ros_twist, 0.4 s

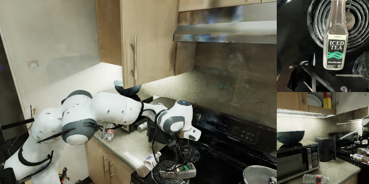R 542 -437 203, 5 -3 -100, 60 80 1, 88. Camera -125 -718 852, 70 62 -35, 67 -75 0

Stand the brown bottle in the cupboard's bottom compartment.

twist: {linear: {x: 0.000, y: 0.002, z: -0.007}, angular: {x: 0.01, y: 0.01, z: -0.02}}
gripper: {position: 0.088}
